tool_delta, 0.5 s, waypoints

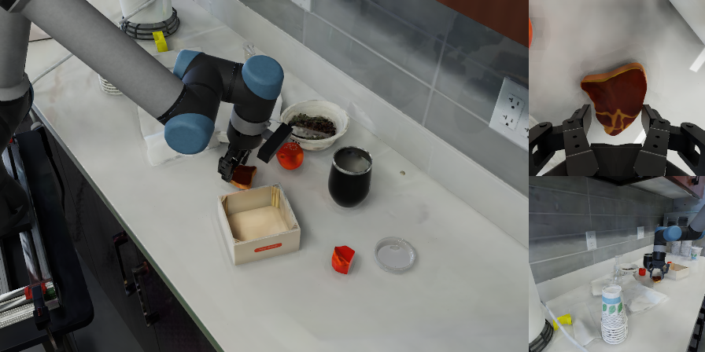R -60 894 941, -21 96 18, -52 4 -85, 52. Camera 925, 0 70 71, 100 0 0

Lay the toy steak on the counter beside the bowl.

R501499505500500501517
